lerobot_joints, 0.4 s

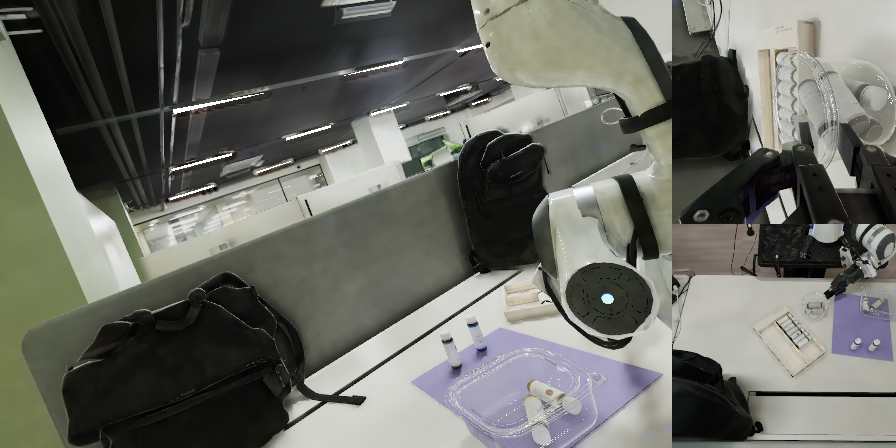R joints 31 27 -6 -149 -93 118 85, 409 -40 89, 47 -78 -41, -21 35 -91, 22. Camera 41 584 413, 89 -45 -5, -44 -82 -36
{"j1.pos": 31.2, "j2.pos": 27.4, "j3.pos": -5.9, "j4.pos": -148.8, "j5.pos": -93.4, "j6.pos": 118.0, "j7.pos": 85.2, "grip.pos": 27}

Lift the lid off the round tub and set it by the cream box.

{"j1.pos": 30.3, "j2.pos": 24.8, "j3.pos": -6.9, "j4.pos": -149.9, "j5.pos": -95.6, "j6.pos": 119.9, "j7.pos": 84.0, "grip.pos": 26}
